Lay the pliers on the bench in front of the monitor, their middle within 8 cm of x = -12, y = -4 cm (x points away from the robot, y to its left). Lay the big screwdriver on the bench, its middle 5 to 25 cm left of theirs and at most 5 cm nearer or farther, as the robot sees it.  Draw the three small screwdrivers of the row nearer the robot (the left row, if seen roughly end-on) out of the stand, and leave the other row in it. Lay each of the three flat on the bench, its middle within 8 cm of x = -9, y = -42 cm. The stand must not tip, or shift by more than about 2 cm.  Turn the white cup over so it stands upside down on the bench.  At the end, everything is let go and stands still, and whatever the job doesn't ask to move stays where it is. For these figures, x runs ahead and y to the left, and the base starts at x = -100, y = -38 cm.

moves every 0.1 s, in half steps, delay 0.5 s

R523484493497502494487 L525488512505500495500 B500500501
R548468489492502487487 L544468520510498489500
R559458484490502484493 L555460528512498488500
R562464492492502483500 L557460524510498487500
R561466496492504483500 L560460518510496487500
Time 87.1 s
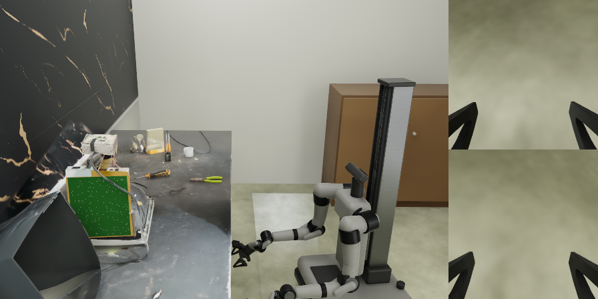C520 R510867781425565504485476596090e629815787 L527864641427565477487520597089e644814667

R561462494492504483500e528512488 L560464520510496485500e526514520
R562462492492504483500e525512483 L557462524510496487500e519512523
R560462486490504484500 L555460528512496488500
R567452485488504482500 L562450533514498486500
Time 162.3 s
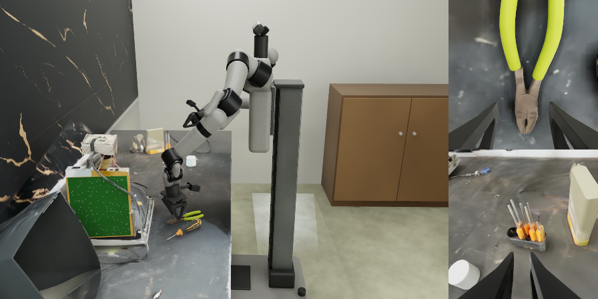C520 R443676809423538448452520585015e563639805 L455708625508600504556499417048e505595626

R447504476502500510500 L500486502506476494500
R470492493500502506500 L498482498506474496500
R492496502 L500478500508466494500
L500474502510464492500
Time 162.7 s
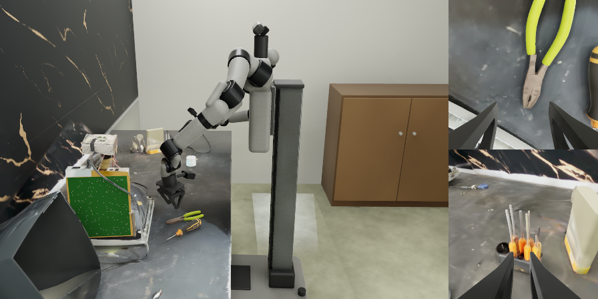C520 R436685804416518449449504586015e557645799 L453698627508599513572503431048e507588624

L498474504512464494500
L498474508512464494500
L502476506510464492500
L498474506510464492500
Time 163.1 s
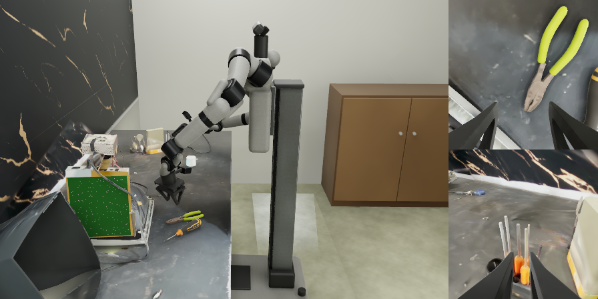C520 R429684801415514449448501586015e550647797 L452695628508598520583504445048e508586624

L496474506512464492500
L498474506512466494500
L500476506512466494500
L500474508512464496500
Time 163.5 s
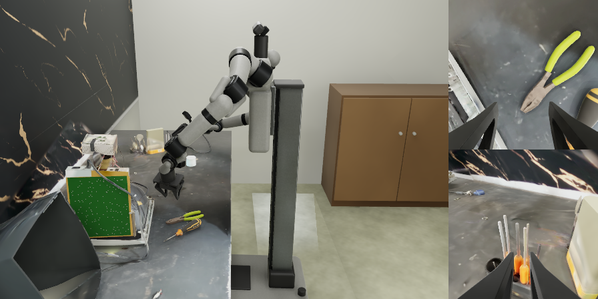C520 R429685801415514449449501586015e550648797 L451690629506595531595504469048e510583623

L498474508512464500500
L496474506510464506500
L494474504510462508500
L494474504510462508500
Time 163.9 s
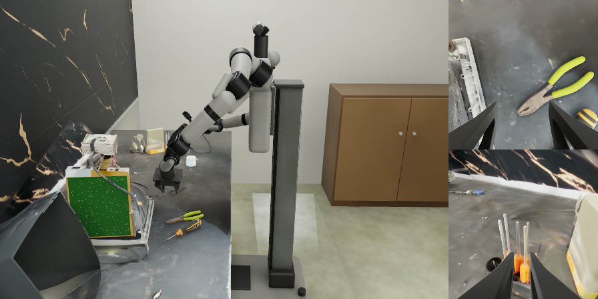C520 R429685801415514449449501586015e550648797 L449685631500591541600501498048e513579622

L494474504510464506500
L496474504510464506500
L494472506510464508500
L496474504510462508500
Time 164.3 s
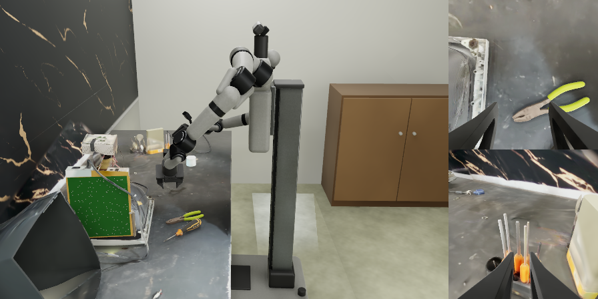C520 R429685801415514449449501586015e550648797 L448680633486587547597502524048e517574621

L496474504512462508500
L496474504512464506500
L496474504510464506500
L494476504508466506500
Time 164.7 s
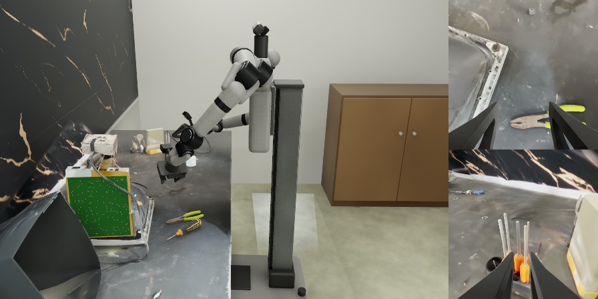C520 R429685801415514449449501586015e550648797 L447676635470582548588504548048e521570621

L498480504508470506500
L498484502506476504500
L500484502506478504500
L496482504506478504500
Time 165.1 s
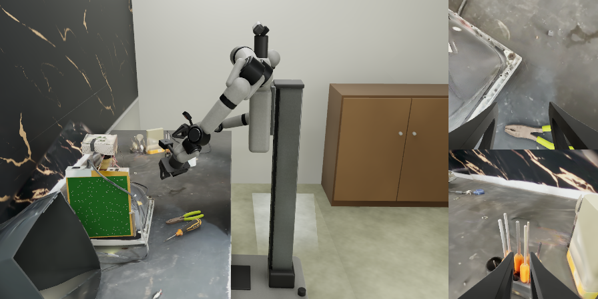C520 R429685801415514449449501586015e550648797 L445671636455577545574503567048e524567621

L500484504506478504500
L500486504506484504500
L500492500502492502500
L500496498
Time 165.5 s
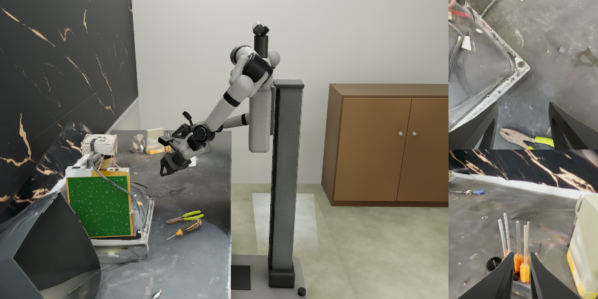C520 R429685801415514449449501586015e550648797 L445668637444573539559502581048e527564622

hold
hold
hold
hold
